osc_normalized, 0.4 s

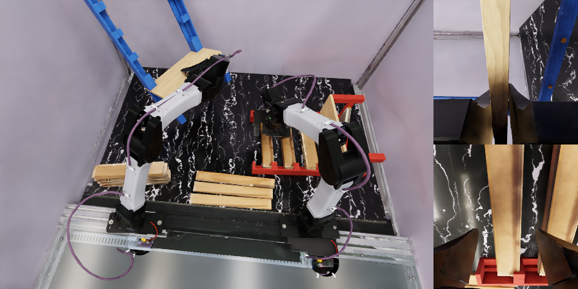R 341 -183 66, 38 0 -92, -2 -100 -1, 80. L 515 146 236, 84 45 -30, -16 -33 -93, 10. Camera -193 -1 899, 51 3 -86, 3 -100 -1

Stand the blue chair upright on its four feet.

[0.000, 0.000, 0.000, 0.000, 0.000, 0.000, -0.87, 0.202, 0.096, -0.096, 0.219, -0.150, -0.087, 1.00]
